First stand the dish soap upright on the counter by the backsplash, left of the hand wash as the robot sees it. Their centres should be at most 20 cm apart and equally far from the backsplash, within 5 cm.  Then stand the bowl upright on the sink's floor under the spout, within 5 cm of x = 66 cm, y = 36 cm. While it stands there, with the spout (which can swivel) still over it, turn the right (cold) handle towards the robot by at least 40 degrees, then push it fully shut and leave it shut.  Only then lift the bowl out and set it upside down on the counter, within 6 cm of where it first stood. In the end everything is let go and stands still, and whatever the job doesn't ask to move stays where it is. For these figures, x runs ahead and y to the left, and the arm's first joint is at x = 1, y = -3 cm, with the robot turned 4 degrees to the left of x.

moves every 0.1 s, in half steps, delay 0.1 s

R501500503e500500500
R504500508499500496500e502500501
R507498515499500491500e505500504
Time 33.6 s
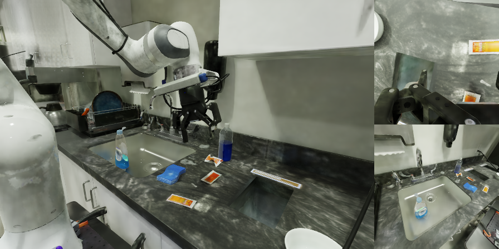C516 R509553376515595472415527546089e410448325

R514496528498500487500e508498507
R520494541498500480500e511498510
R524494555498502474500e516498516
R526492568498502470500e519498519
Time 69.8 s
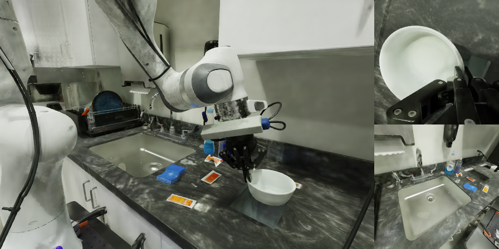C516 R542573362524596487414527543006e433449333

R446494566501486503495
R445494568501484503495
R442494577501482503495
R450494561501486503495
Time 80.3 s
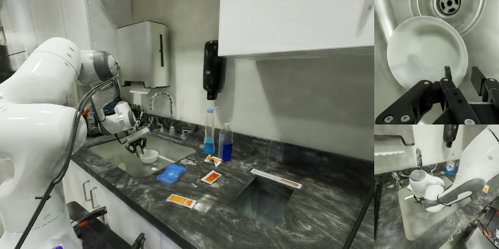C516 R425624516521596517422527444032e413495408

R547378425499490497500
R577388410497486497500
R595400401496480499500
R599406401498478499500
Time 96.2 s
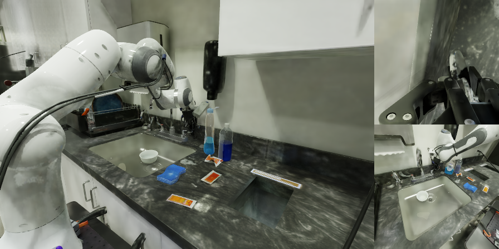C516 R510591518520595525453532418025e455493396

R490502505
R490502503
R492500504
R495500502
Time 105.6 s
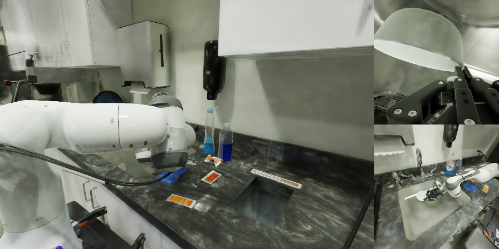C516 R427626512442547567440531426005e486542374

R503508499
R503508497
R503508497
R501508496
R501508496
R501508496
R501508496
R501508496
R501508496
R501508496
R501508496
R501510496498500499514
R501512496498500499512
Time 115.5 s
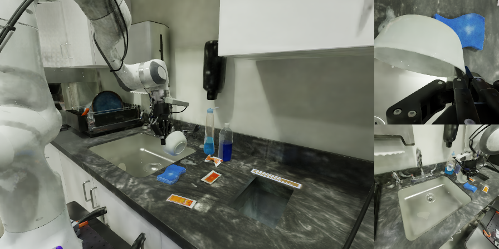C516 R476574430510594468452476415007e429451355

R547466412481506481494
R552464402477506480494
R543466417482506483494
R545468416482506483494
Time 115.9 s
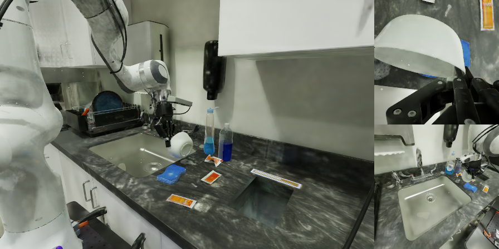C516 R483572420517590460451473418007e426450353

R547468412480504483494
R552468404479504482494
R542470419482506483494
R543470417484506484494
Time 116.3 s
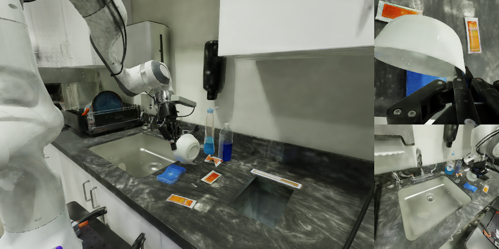C516 R490571409522585453449469420007e424450352

R546470414482506483494
R552470404480506483494
R542472419484506484494
R543474417484506484494
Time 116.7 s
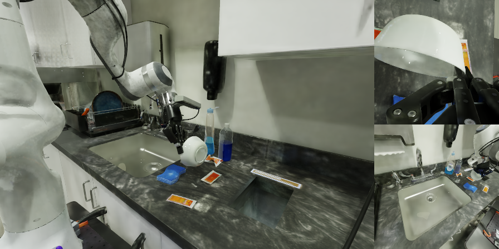C516 R496571399527580447448466422007e423449351

R544476416484506484494
R551476405483506482494
R540476421486506485494
R542478421488506485494
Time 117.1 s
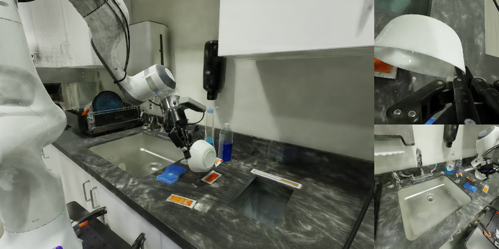C516 R503570389531575441447462424007e423449351

R545480418489506483494
R552482410487506483494
R542484426491506484494
R542486426491506484494
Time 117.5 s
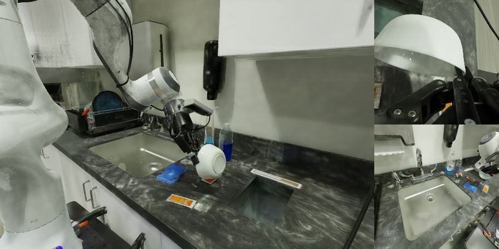C516 R509570378535569436445460427007e424449350

R547488425491506484494
R552490416489504483494
R542492432494506487494
R543496430494506487494
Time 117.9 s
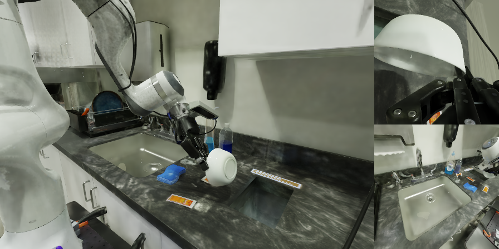C516 R516570368539562432443458429007e426449349

R546498427492506487494
R554498417490506486494
R542498432494506487494
R545500429492506487494
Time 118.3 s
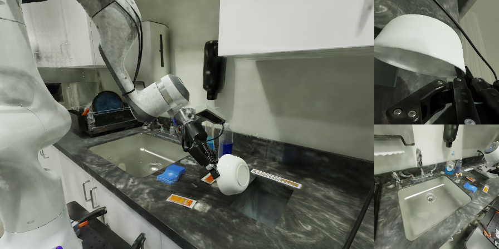C516 R522570358541557429442456431007e429449348

R549498426492506487494
R554496417488506485494
R541496429492506487494
R542496426490506486494
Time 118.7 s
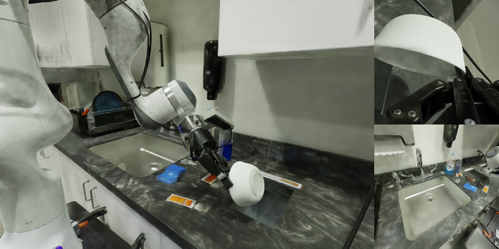C516 R529571349544552427441455433007e434450346

R545494422490506486494
R552492414487506483494
R542490426490508486494
R545490424488508485494
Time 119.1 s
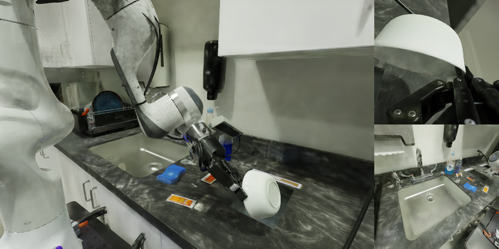C516 R535573339547546425440455434007e439451345

R550488422486508485494
R559486414485508482494e544516496
R550486428489508483494e537514498
R552490427489508483494
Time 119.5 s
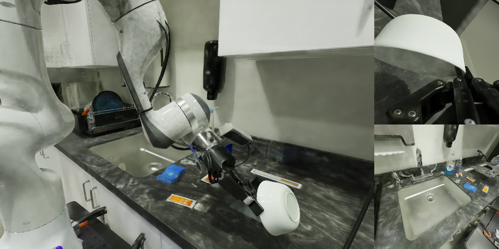C516 R541574328549540422438453437007e445453342

R553490431487506483494
R555490432487506483494
R545490443488506485494
R534502457492508487494
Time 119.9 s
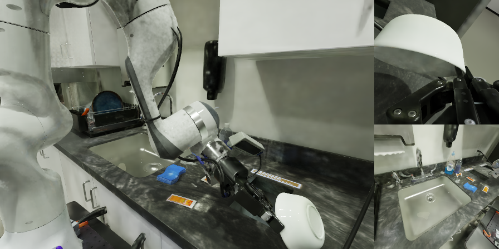C516 R547575319550534421436453439007e450455341

R527510465494508487494
R523512470494506487494
R520504473494506487494
R518502477495508490494
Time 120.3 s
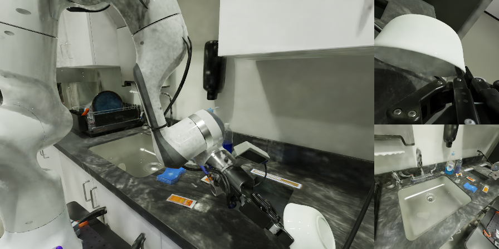C516 R550579316551532420436452440007e456458341

R515498480495508490494
R514498484495506490494
R512498483496506488494
R510498482498506489494
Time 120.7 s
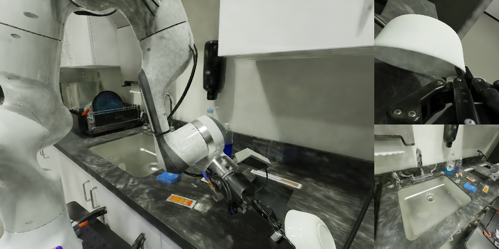C516 R550583316551532420436452440007e459460340

R510496482497506490494
R512492483495506490494
R512486483495506490494
R512480483495508490494
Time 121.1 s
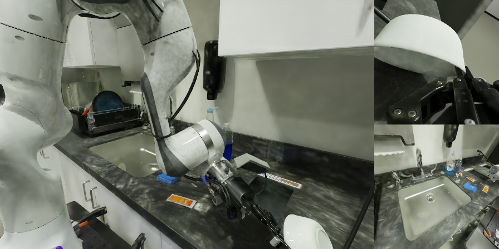C516 R550586315551532420436452440007e461461340

R512478483496508488494
R512476483496506488494
R510476484495506490494
R508480488496506492494
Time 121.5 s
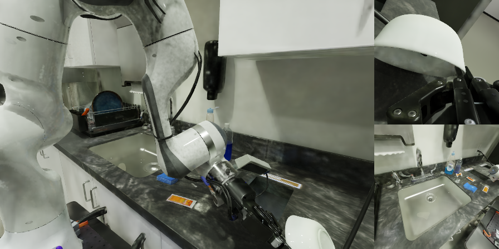C516 R551585315550531419434453441007e462462340

R504486493498504495494
R501492498
hold
R496502501
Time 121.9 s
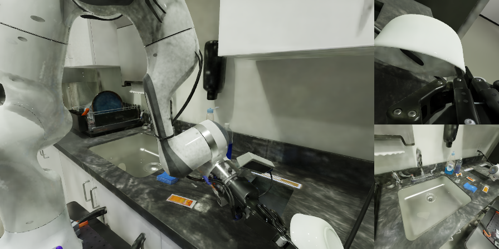C516 R552583313550528418432454443007e462462341

R496502501
R496502499
R496502499
R496500499
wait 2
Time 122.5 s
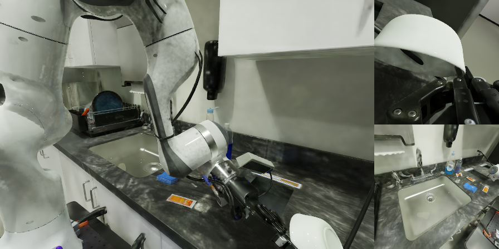C516 R552583313550528418432454443007e462462341

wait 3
R500504500
R500508500
R500512500
R502518501
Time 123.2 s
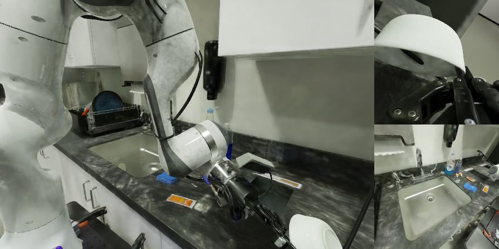C516 R552583313549528418431454443007e463462341

R502520501
R504520501
R504520501
R504520499
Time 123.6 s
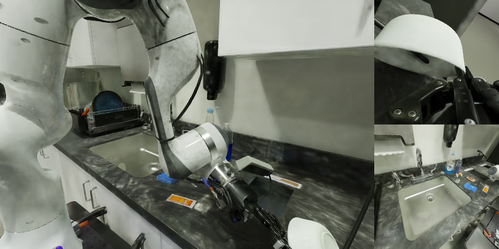C516 R551586313549529417432454444007e464463341

R504520499
R506518500
R500500500500500500494
hold
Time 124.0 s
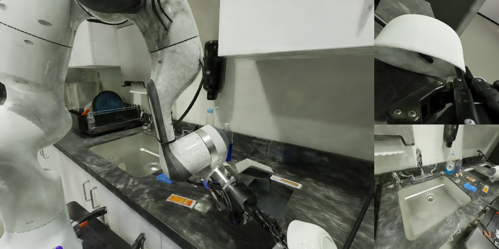C516 R551587313548528417431454444007e465464341

hold
hold
R497500501500500500514
R497500503500500500512
R494500504500500500523
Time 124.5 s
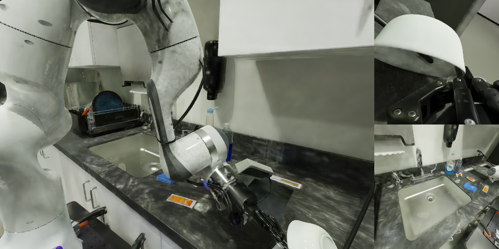C516 R551587313548528417431454444012e465464341

R492500506500500500514
R491500508500500500524
R489500507500500500517
R489500507500500500527
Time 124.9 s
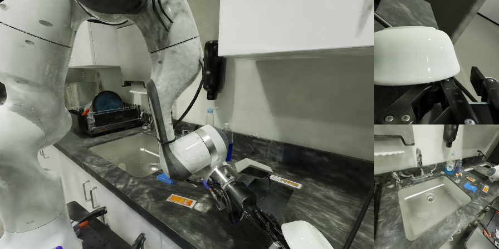C516 R551587314548528417431454444034e465464342

R487500506500500500521
R487500506500500500527
R485500507500500500518
R485500507500500500531
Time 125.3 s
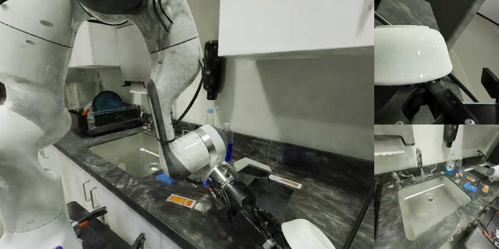C516 R550587315548528417431454445061e465464342

R485500507500498500524
R485508507506498502515
R483516507511498506506
R483522507516498508500
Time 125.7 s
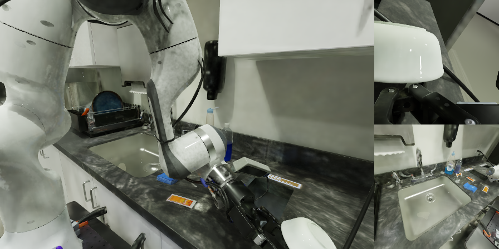C516 R550587316548528417431453445089e465464342

R481526506522498510500
R482526504524498510500
R480526502523498512500
R478524501523498514500
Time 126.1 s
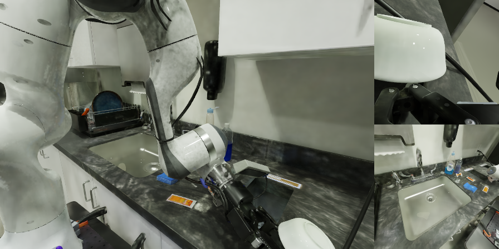C516 R549591317547536419432456441089e464463341

R477524505523498514500
R476520509519498513500
R473514512515496511500
R470510515511496510500
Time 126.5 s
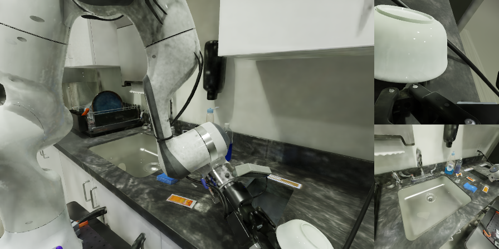C516 R548594318545545423434459437089e463462340

R468506519510496508500
R468504519508498507500
R468502519508498507500
R468498519508498507500
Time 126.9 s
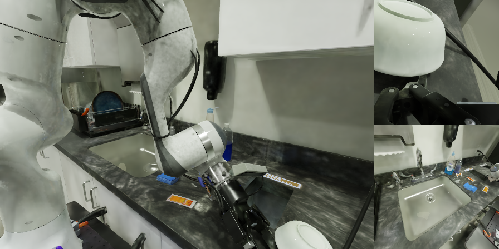C516 R545595320544548424435459436089e461461340

R466496520508496507500
R462482525508496507500
R456472529508496507500
R457438528506496506500
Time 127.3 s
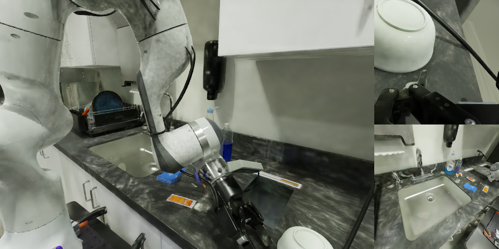C516 R542594323544550425435460435089e458459341

R460408524504496506500
R464376519503496503500
R464358517503494503500
R463366515503494503500
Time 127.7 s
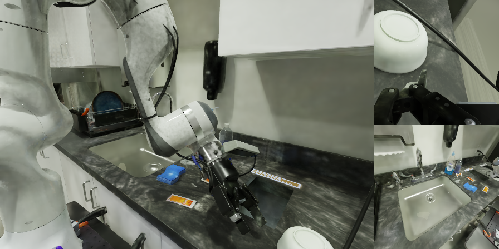C516 R539582327542552426435460435089e446454342

R464382513501494503500
R468426506501494503500
R473466504501494503500
R479496499501494504500
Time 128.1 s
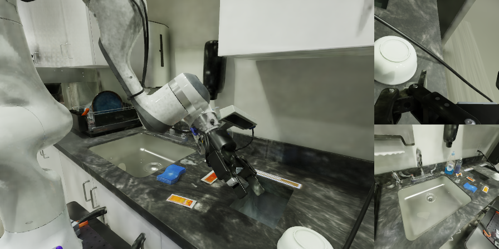C516 R537564329543552426435461435089e429449342

R484510499501494504500
R489512501501494504500
R490510503502496505500
R494506500
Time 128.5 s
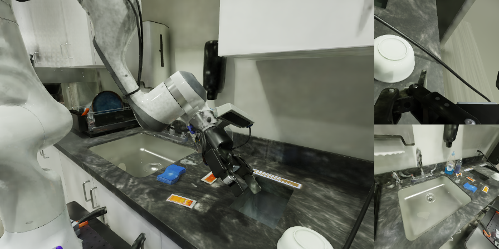C516 R535564329543552427436460434089e426448342

R496502499
hold
hold
hold
